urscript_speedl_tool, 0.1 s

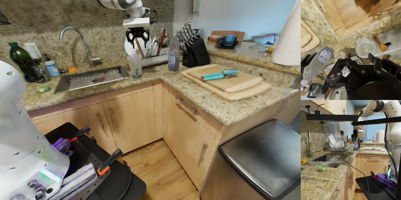R -79 145 858, 0 97 26, -100 0 1, 71. Camera 513, -3 55 84, 100 6 0

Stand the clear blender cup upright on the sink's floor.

speedl(in_tool([0.002, 0.004, 0.079, 0.03, 0.06, 0.02]), a=5)
rq_move(101)
